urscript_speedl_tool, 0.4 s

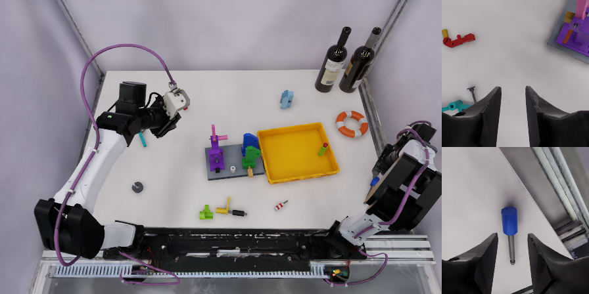R 515 915 392, 20 95 23, 81 -3 -58, 34. L -171 739 506, 54 65 54, 52 25 -81, 23. Camera 970, -2 87 49, 100 3 0

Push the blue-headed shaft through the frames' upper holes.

speedl(in_tool([0.000, 0.001, 0.002, -0.01, 0.00, 0.01]), a=5) # right
rq_move(150) # right
speedl(in_tool([0.000, 0.000, 0.000, 0.00, 0.00, 0.00]), a=5) # left
rq_move(181) # left
